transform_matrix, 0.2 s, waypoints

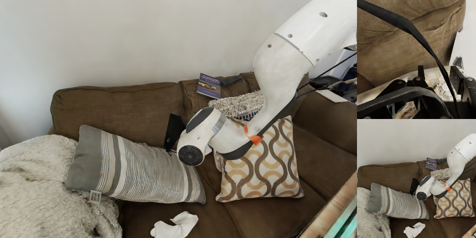R 627 270 505, 73 -60 -33, 17 -31 94, 41. Camera 144 674 947, 69 -45 -57, -51 -86 5
matrix: 0.665 0.174 0.726 0.627 0.738 -0.305 -0.602 0.270 0.117 0.936 -0.331 0.505; gripper: 0.041

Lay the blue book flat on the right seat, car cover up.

matrix: 0.713 0.102 0.694 0.657 0.685 -0.315 -0.657 0.250 0.152 0.944 -0.294 0.520
